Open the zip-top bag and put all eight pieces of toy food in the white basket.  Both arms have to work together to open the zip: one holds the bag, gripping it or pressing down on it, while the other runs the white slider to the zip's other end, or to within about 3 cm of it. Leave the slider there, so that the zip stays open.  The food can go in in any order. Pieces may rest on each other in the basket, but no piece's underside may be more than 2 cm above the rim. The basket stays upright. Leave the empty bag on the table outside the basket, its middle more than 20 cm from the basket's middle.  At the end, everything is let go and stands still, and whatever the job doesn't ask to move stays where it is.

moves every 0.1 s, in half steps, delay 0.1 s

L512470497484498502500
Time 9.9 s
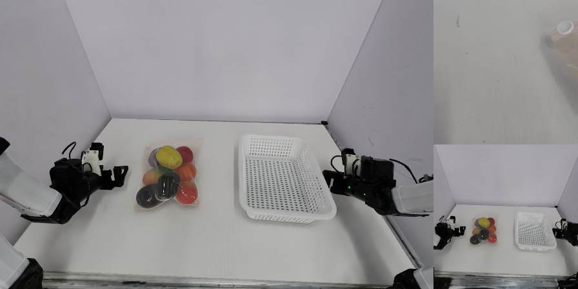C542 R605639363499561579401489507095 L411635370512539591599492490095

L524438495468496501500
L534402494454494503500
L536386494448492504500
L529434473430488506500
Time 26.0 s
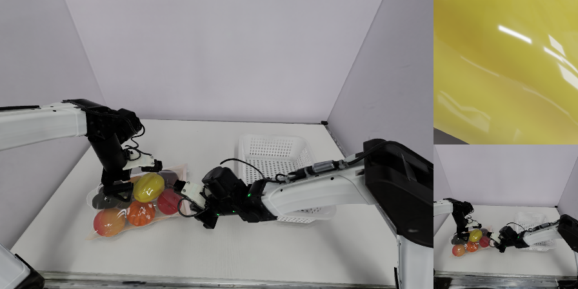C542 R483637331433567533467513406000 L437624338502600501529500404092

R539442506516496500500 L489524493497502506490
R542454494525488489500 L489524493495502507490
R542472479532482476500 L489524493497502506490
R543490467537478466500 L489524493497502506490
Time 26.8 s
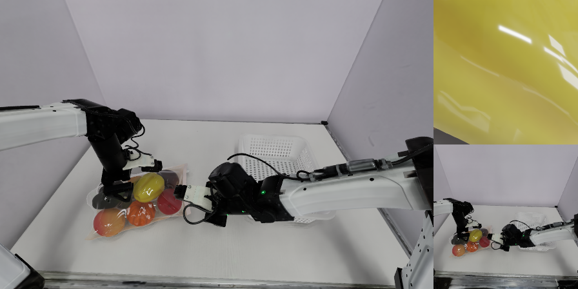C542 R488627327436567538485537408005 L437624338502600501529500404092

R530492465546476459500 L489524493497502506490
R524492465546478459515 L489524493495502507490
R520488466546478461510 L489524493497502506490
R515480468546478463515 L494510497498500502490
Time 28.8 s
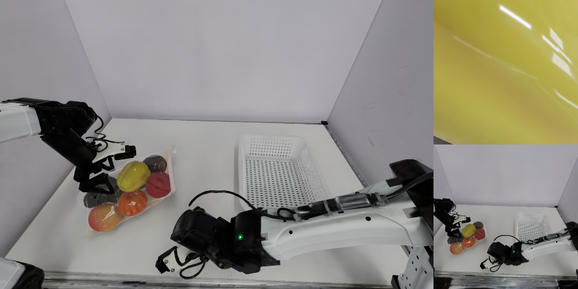C542 R484629314455566560554573459055 L427618340530595508536497407092

R500494502508502499500 L514478497507504487490
R500494502508502499500 L514480497505504487490
R500496500506502499500 L512482497505502489490
L508488499503502492490
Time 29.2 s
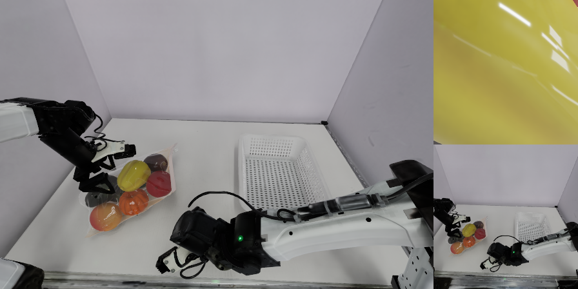C542 R484628314456565562555574461055 L428616340534594510535497406092

L504494500
hold
hold
hold
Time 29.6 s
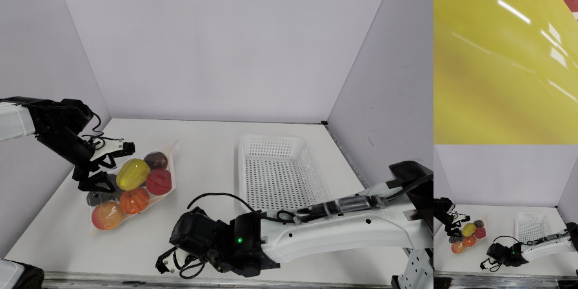C542 R484628314457564563555574462055 L429615340537592510534497406092

hold
hold
hold
hold
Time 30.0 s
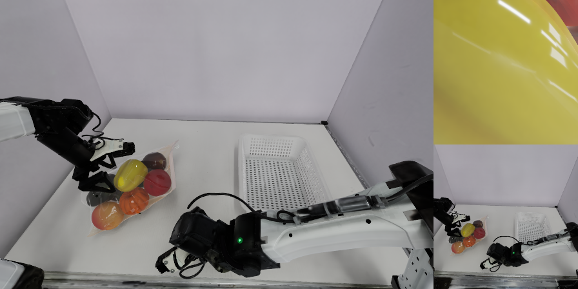C542 R484628314457564563555575462055 L429615340537592510534497406092

hold
hold
hold
hold
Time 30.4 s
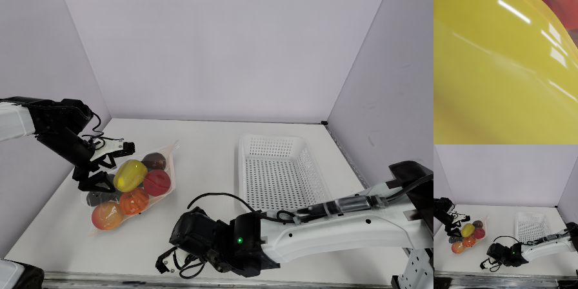C542 R484628314457564563555574462055 L429615340537592510534497406092

hold
hold
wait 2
R510494499489506509472 L506514497495502513490
R522486498478514520472 L512526495492502523490
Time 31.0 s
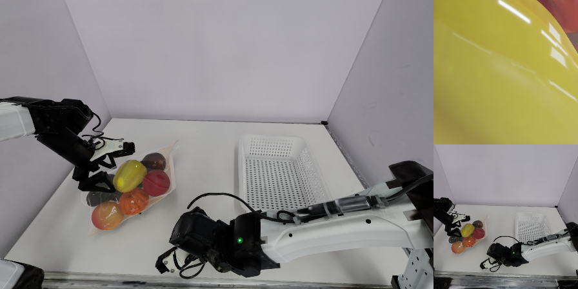C542 R484628314457564563555575462051 L429615340537592510534497406092

R530482499469520528460 L515536494490504533490
R540476502461526534471 L517542494488504539490
R542474514460528537481 L512542499491502543490
R541482522456530537500 L506542499491500545490
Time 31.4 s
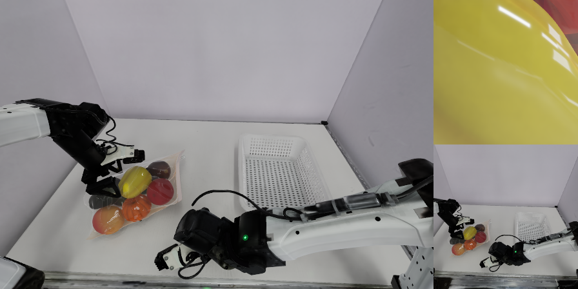C542 R486627314454566559543575450000 L433619338526596506529498404092

R537496528455528535500 L504548500489498547490
R533508531454528535500 L502552498487498548490
R528508531454526537500 L492544497488496539490
R520500532454526541500 L483536494491496529490
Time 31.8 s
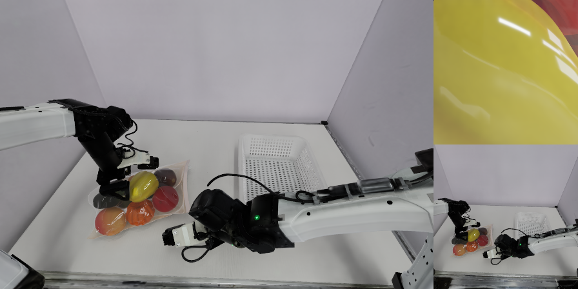C542 R490627319452570553524569432000 L438622339511599503527499404092

R511492531457526545500 L475530491492496523490
R507486529457526545500 L473526491492496521490
R503484530457526545500 L473526491492498521490
R499484530457526545500 L473526489492498519490
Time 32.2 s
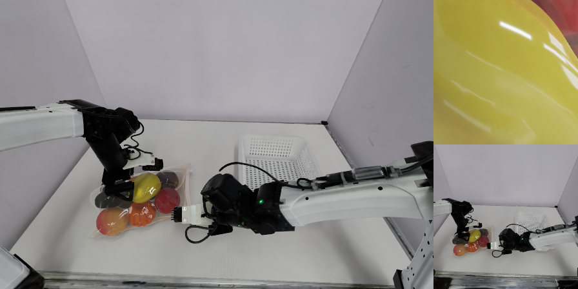C542 R492629326448571547504557418000 L439623339508600502528500404092

R495486531457526545500 L475526489492500519490
R491488531457526545500 L475524489492500519490
R488494536456526543500 L475524489492500519490
R486500540454526543500 L475524489492500519490
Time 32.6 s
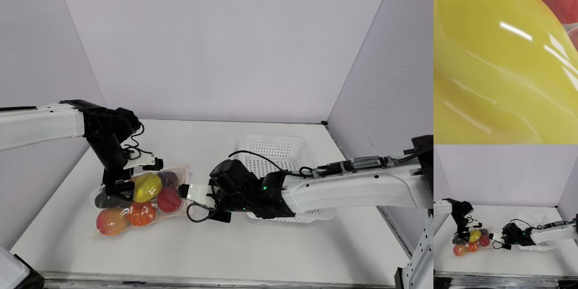C542 R492627332441569542483540410000 L439623339508600502529500404092

R482508556465520532500 L475524489492500519490
R474506573476516523500 L475524489492502519490
R471494569488510517500 L474524487492502519490
R472494573493506513500 L475524489492502519490
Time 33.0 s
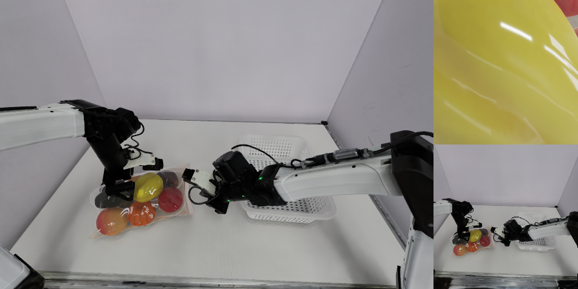C542 R490631341438568539468524408000 L439623339508600502529500404092

R480502573495504509500 L474524487492502519490
R480506573495504507500 L475524489492502519490
R484516578494504505500 L475524489492502519490
R488520578494504501500 L474524487492502519490
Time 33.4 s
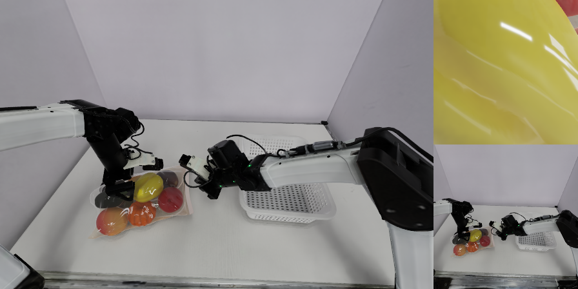C542 R486631353437566541464522409000 L439623339508600502529500404092

R489518570494504501500 L474524487492502519490
R490520574496504498500 L474524487492502519490
R493520569496502498500 L475524489492502519490
R491518567496502498500 L475524489492502519490
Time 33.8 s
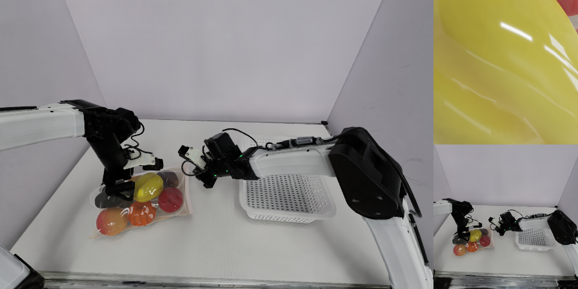C542 R483634365438565544460521411000 L439623339508600502529500404092

R499516546494500497500 L475524489492502519490
R502514536494500497500 L474524487492502519490
R501512528494498497500 L475524489492502519490
R499510530 L474524487492502519490
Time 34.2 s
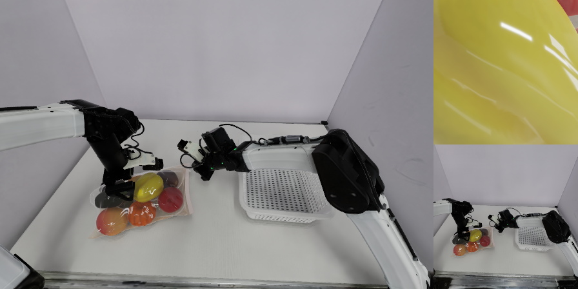C542 R481636374439566545458521412000 L439623339508600502529500404092

R501512528494500499500 L475524489492502519490
R507514523494500499500 L474524487492502519490
R508512519 L474524487492502519490
R506508517 L474524487492502519490
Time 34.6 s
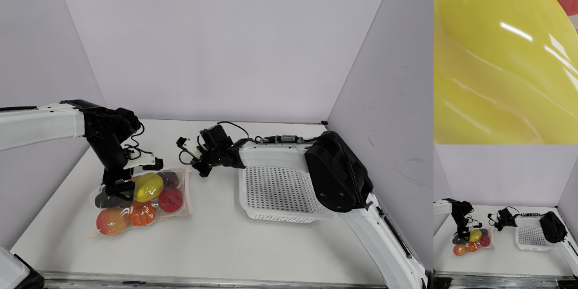C542 R480637378440566545457521412000 L439623339508600502529500404092

R504506520 L475524489492502519490
R502504520 L475524489492502519490
R504504516 L474524487492502519490
R507506509 L474524487492502519490
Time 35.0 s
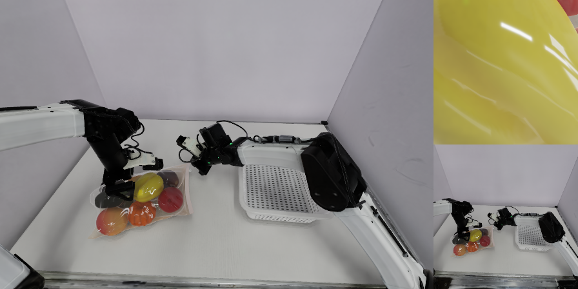C542 R479638381440566545457521412000 L439623339508600502529500404092

R508504503 L474524487492502519490
R508504501 L475524489492502519490
R508502501 L475524489492502519490
R506500501 L474524487492502519490
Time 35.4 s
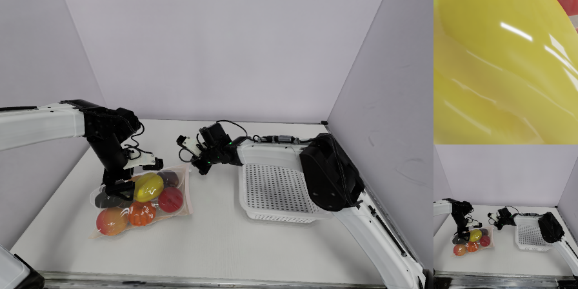C542 R479639382440566545457520412000 L439623339508600502529500404092

R506500503 L474524487492502519490
R504500502 L475524489492502519490
L475524489492502519490
L475524489492502517490
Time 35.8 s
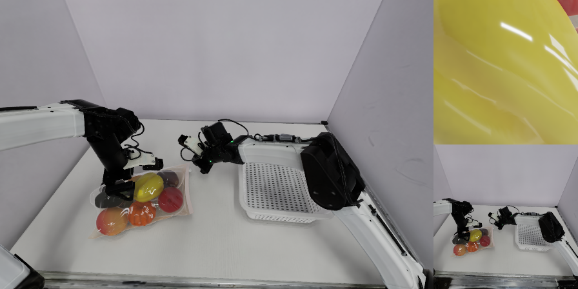C542 R480639382440567543457519412000 L439623339508600502529500404092

L475524489492502517490
L474524487492502519490
L474524487492502519490
L474524487492502519490
R502518498500502498500 L481526490492502517490
R504536498 L489528491492502517490
R504548498 L489528491492502517490
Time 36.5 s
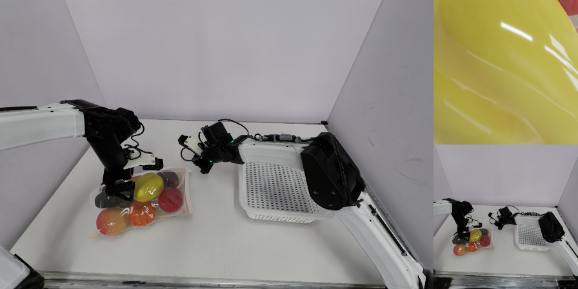C542 R480639382439567543458519411000 L439624339508600502529500404092

R504558496 L485528492492502517490
R495550488 L487528491494502517490
R484536484502500500500 L487526491494502517490
R476518480 L487526491494502517490
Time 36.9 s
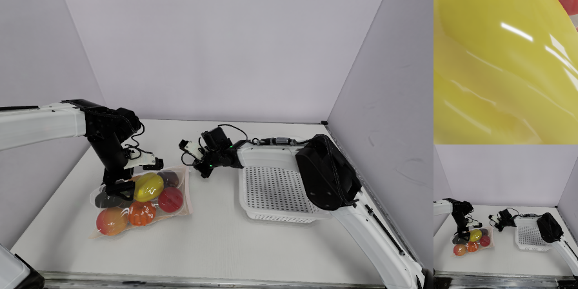C542 R481645382440568542458518411000 L438624339507600502529500404092

R469506473504498502500 L485526492494502517490
R468500463502496502500 L485526492494502517490
R472498461502496502500 L487528491494502517490
R476494448500492504500 L487526491494502517490
